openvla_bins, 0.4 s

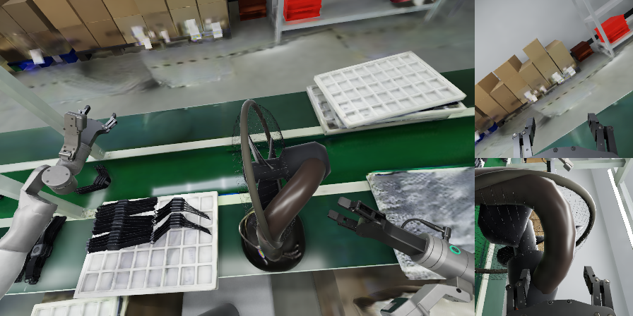R 207 106 407, -83 -40 39, -14 -54 -83, 71. L -462 -154 675, 8 -85 52, 92 27 30, 71. Camera 761, -13 -53 -84

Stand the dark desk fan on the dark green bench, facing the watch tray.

135 132 124 128 128 128 255 128 128 128 128 128 128 255
